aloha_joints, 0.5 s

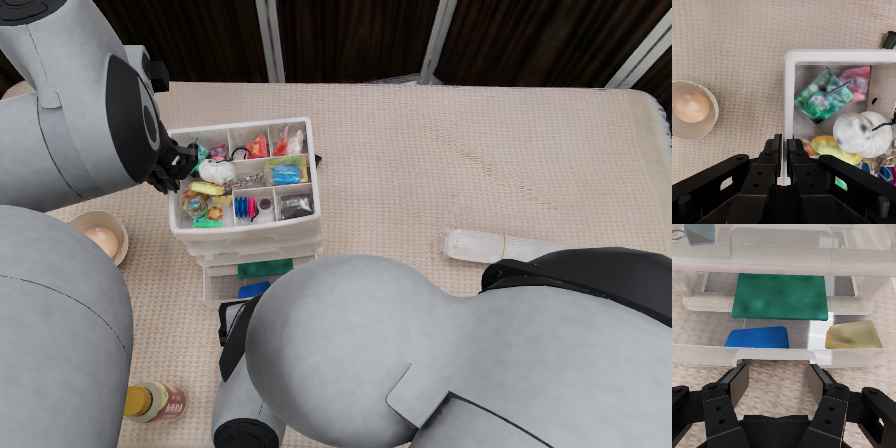R joints 46 20 6 -144 -112 151 107, 307 99 22, 59 8 -81, 14 -99 0, 53. L joints 61 -28 -63 -142 -30 125 -34, 443 222 232, 1 0 -100, 14 -99 0, 5. Camera 147 -21 841, 36 1 -93, 2 -100 0
[1.070, -0.482, -1.098, -2.483, -0.530, 2.184, -0.585, 0.06, 0.810, 0.341, 0.112, -2.511, -1.960, 2.640, 1.862, 0.63]

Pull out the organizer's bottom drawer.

[1.067, -0.484, -1.094, -2.483, -0.532, 2.181, -0.585, 0.00, 0.899, 0.274, 0.166, -2.633, -1.880, 2.584, 1.930, 0.69]
